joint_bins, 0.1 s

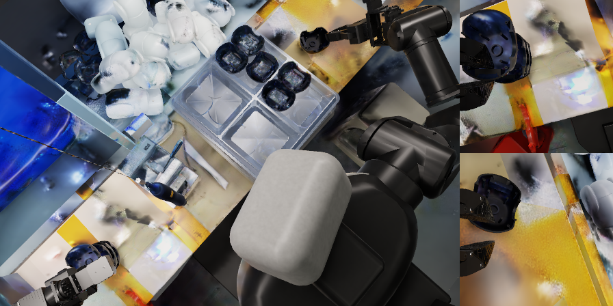R joints 24 -42 -40 -90 -43 56 23, 320 -631 52, 58 0 -82, -28 -94 -19, 27. L joints 44 79 31 -124 -16 12 -79, 320 418 166, 1 0 -100, -95 31 -1, 16. Camera 161 48 1112, 12 -13 -98, -74 -68 0

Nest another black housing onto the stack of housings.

126 128 131 130 129 127 127 73 129 129 124 129 128 128 133 0
